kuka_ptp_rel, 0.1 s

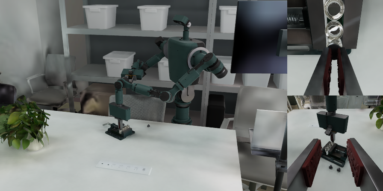R joints 136 -63 19 121 18 -40 -143, 398 -62 282, 50 81 -29, 85 -53 0, 26. L joints -135 -102 134 -58 -23 99 107, 534 187 76, -1 0 -100, -49 87 0, 5. Camera 939 1742 870, -32 -88 -34, -94 34 0

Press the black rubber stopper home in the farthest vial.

R: GRIP(26.4)
L: PTP_REL {A1 0.08, A2 -0.01, A3 0.02, A4 0.22, A5 0.05, A6 -0.22, A7 0.04}
L: GRIP(3.4)
